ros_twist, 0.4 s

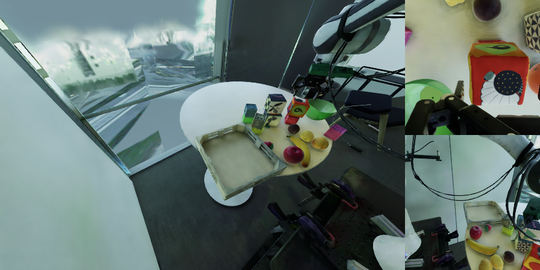R 542 -326 156, -1 1 -100, 84 55 -1, 87. Camera 311 446 516, 59 -37 -72, -54 -84 -1

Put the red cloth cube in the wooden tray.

twist: {linear: {x: 0.001, y: 0.001, z: -0.072}, angular: {x: 0.00, y: 0.00, z: -0.01}}
gripper: {position: 0.087}
